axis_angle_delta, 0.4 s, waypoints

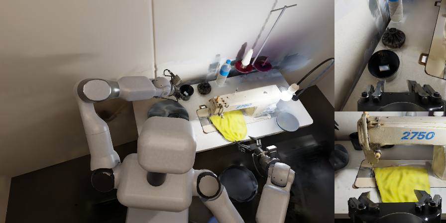R 296 -457 922, 77 29 -58, 35 -94 0, 88. L 564 -94 930, 44 -40 -80, -76 -63 -11, 44. Camera -149 -35 1943, 50 2 -87, 8 -100 3

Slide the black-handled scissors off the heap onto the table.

left position: -13.1 9.7 -1.4; rotation: 0.31 0.43 -0.85 20.7; gripper: 4.4
